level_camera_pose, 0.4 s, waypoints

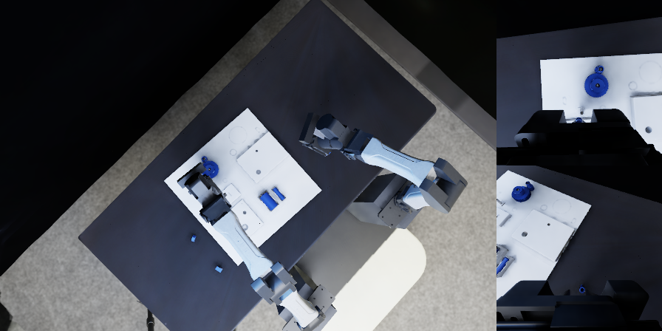R 226 1376 192, -52 84 17, 34 3 94, 32. L -116 1373 13, -23 93 29, 78 0 63, 10. Camera 1428, 0 100 8, 100 0 0
R556844298448584517534503594032 L471843253477593529578500563010

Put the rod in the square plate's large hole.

R558843299448583520536500593032 L471843254476593530578500563000
